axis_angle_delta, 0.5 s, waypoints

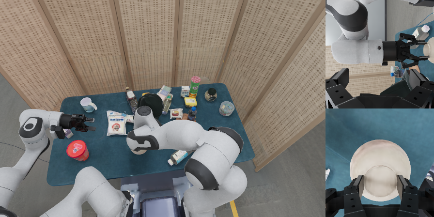R 326 111 169, -3 15 -99, -90 -44 -4, 46. L 316 331 383, -1 -98 -21, 0 21 -98, 85. Camera -159 -26 1237, 57 0 -82, 1 -100 1

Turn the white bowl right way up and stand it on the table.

right position: -0.8 0.8 4.9; rotation: 0.95 0.25 -0.19 23.6; gripper: 0.6
left position: 0.0 0.0 0.0; rotation: -0.16 -0.73 0.66 0.2
